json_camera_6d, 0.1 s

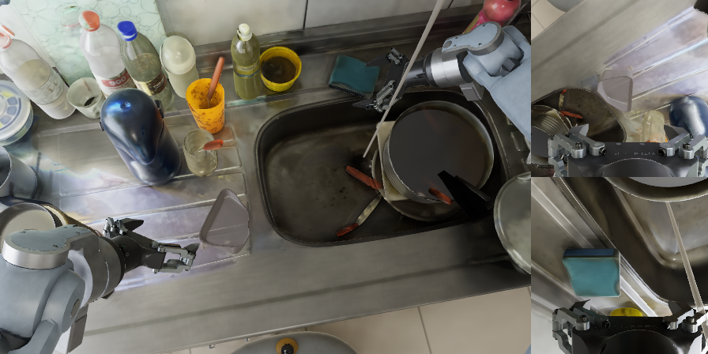R 208 -204 1003, -66 2 75, -33 89 -31, 103. L -152 90 728, 28 -9 95, -91 -33 24, 103. Camera 1112, 0 -33 -95
{"right": {"position": [0.208, -0.204, 1.003], "rotation": [0.676, 0.452, 0.582, -0.331, 0.892, -0.308], "gripper": 0.103}, "left": {"position": [-0.152, 0.090, 0.728], "rotation": [-0.289, 0.941, 0.175, -0.914, -0.326, 0.241], "gripper": 0.103}}

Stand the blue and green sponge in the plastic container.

{"right": {"position": [0.231, -0.218, 1.019], "rotation": [0.708, 0.449, 0.545, -0.331, 0.893, -0.306], "gripper": 0.103}, "left": {"position": [-0.152, 0.091, 0.728], "rotation": [-0.289, 0.941, 0.176, -0.914, -0.326, 0.241], "gripper": 0.103}}
